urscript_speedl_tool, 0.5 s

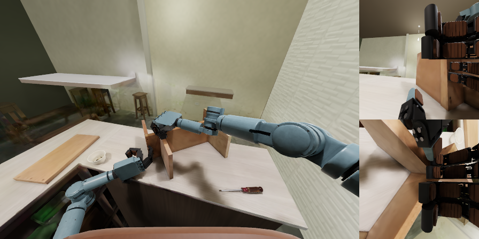R -104 386 486, -2 100 0, 54 1 -84, 0, tips -73 -89 89, -67 -95 101, -41 -92 86, -14 -82 62, 5 -92 53. L -228 488 454, -33 0 95, 84 -45 29, 83, tips -76 66 113, -91 159 115, -69 174 112, -12 82 59, 8 91 53. Base. Camera 561, 0 50 86, 100 0 0

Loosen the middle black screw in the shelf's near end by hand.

speedl(in_tool([0.000, 0.000, 0.000, 0.00, 0.00, 0.00]), a=5) # right
rq_move(255) # right
set_thumb([0.000, 0.000, 0.000]) # right
set_index([0.000, 0.000, 0.000]) # right
set_middle([0.000, 0.000, 0.000]) # right
set_ring([0.000, 0.000, 0.000]) # right
set_little([0.000, 0.000, 0.000]) # right
speedl(in_tool([-0.006, -0.001, -0.001, 0.00, 0.01, -0.10]), a=5) # left
rq_move(111) # left
set_thumb([0.000, 0.000, 0.000]) # left
set_index([0.000, 0.000, 0.000]) # left
set_middle([0.000, 0.000, 0.000]) # left
set_ring([0.000, 0.000, 0.000]) # left
set_little([0.000, 0.000, 0.000]) # left
set_base([0.000, 0.000, 0.000])
